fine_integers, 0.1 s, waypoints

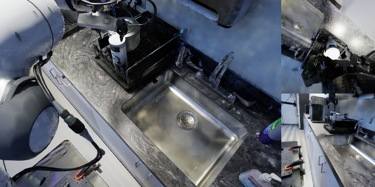R 603 316 277, 13 4 -99, -48 88 -3, 83. Camera 227 -191 798, 40 36 -84, 68 -74 1
60314,31580,27689,-7491,29156,41,8273

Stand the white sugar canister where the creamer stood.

62546,32930,27592,-7810,28982,428,8311
